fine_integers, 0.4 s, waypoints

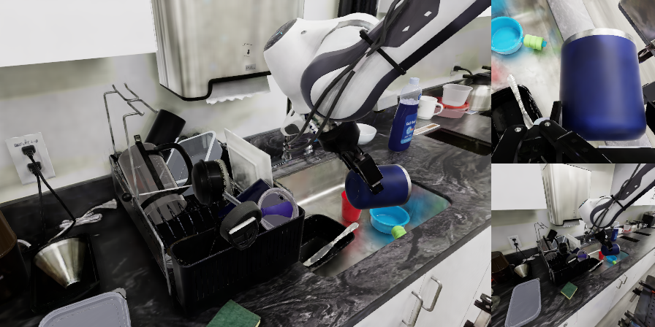R 449 -47 340, -31 -47 -83, -86 50 5, 83. Camera 184 516 690, 66 -58 -48, -67 -75 -1
44906,-4710,33966,13042,-22253,3473,8297

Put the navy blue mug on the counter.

37483,-8856,24388,17036,-20260,4955,4317
